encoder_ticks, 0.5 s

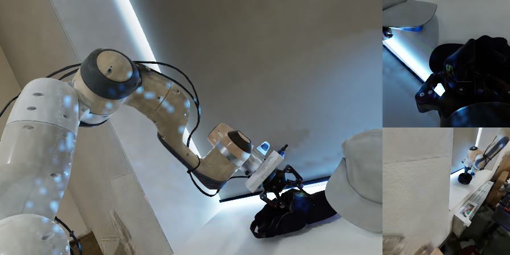R joints 11 33 -4 -111 -38 155 -5, 674 51 69, 29 -28 -92, -64 66 -40, 65. Camera 40 -475 401, 59 80 3, 73 -52 -44
2172,2426,1997,786,1615,3811,1991,65

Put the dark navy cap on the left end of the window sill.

2185,2385,2017,778,1643,3757,1986,25
